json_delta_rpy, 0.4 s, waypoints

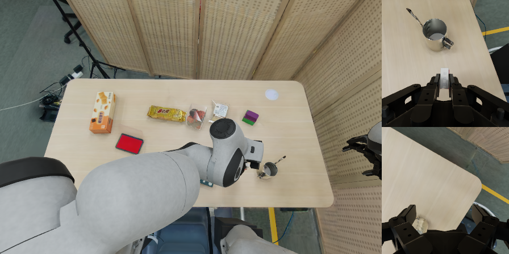R 319 -592 262, 0 0 -100, -85 -52 0, 85. L 306 -230 156, -9 -42 -90, -98 21 0, 13. Camera 153 -19 887, 38 2 -93, 7 -100 1

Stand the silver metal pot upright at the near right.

{"right": {"position": {"x": 0.2, "y": 0.2, "z": -0.1}, "rotation": {"roll": 0.0, "pitch": 0.0, "yaw": 0.1}}, "left": {"position": {"x": 11.4, "y": -72.7, "z": 16.1}, "rotation": {"roll": 0.3, "pitch": 0.1, "yaw": -4.6}, "grip": 0.00}}
